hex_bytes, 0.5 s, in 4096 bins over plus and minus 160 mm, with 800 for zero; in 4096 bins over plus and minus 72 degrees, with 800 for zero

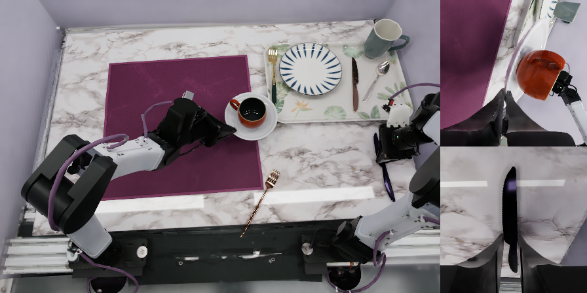R 472 823 282, -4 98 19, 100 3 5, 20. L 20 755 346, 67 52 53, 40 -86 33, 5. Camera 839, -1 93 36, 100 1 0

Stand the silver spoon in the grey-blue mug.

7E17AB6AC8107C582B7BC800800800800800800FFF
